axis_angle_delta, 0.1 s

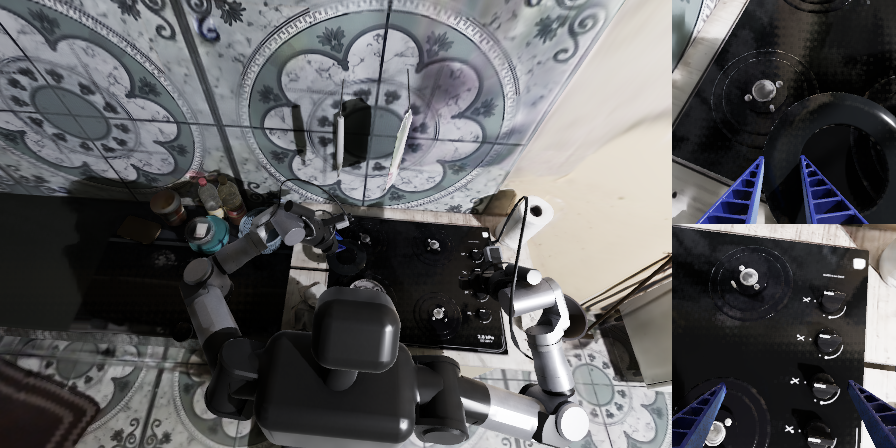R 357 -410 245, 57 9 -82, 17 -99 0, 103. L 470 14 182, 24 -62 -75, -93 -36 0, 34. Camera -98 5 1267, 51 3 -86, 8 -100 1

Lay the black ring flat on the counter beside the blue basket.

right position: 0.0 0.0 0.0; rotation: 0.51 -0.71 0.48 0.1
left position: 0.4 6.5 -0.1; rotation: -0.19 -0.13 -0.97 2.0; gripper: 0.0
